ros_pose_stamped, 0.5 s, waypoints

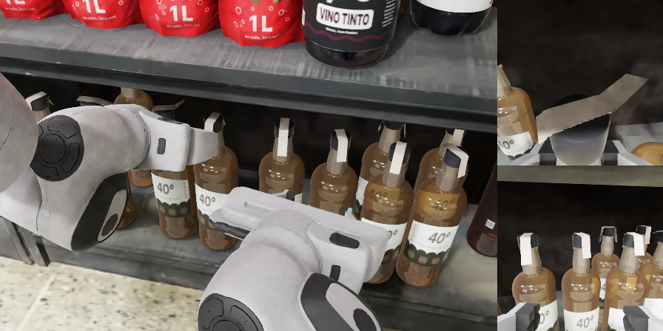R 468 -33 232, 93 -16 -33, -18 -98 0, 64. L 591 219 226, 85 -9 -52, -10 -100 1, 29. Camera -23 -55 719, 74 17 -65, 22 -97 0
right_pose: {position: {x: 0.4681, y: -0.0332, z: 0.2321}, orientation: {x: 0.812, y: -0.073, z: 0.577, w: 0.049}}
right_gripper: {position: 0.0639}
left_pose: {position: {x: 0.5910, y: 0.2190, z: 0.2259}, orientation: {x: 0.870, y: -0.041, z: 0.490, w: 0.027}}
left_gripper: {position: 0.0290}

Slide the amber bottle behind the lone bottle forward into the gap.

right_pose: {position: {x: 0.4681, y: -0.0336, z: 0.2323}, orientation: {x: 0.811, y: -0.067, z: 0.580, w: 0.049}}
right_gripper: {position: 0.0631}
left_pose: {position: {x: 0.5911, y: 0.2210, z: 0.2248}, orientation: {x: 0.872, y: -0.036, z: 0.488, w: 0.022}}
left_gripper: {position: 0.0000}
